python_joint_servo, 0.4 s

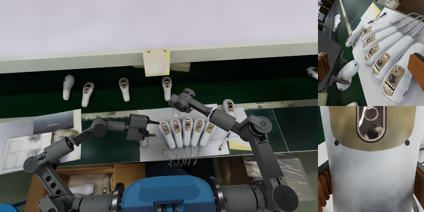R joints 3 97 -47 -94 -80 -101, 511 -112 119, 21 9 -97, -41 -90 -17, 51. L joints -2 47 -105 -137 37 103, 349 34 218, 1 -91 -42, -62 32 -72, 68. Camera 22 14 1124, 46 -1 -89, -6 -100 -2
right.servo_j([0.054, 1.685, -0.816, -1.647, -1.402, -1.761])
right.gripper.move(0.051)
left.servo_j([-0.037, 0.817, -1.824, -2.384, 0.646, 1.793])
left.gripper.move(0.068)

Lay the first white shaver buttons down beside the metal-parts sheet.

right.servo_j([0.102, 1.584, -0.909, -1.493, -1.358, -1.692])
right.gripper.move(0.009)
left.servo_j([-0.042, 0.800, -1.831, -2.423, 0.617, 1.725])
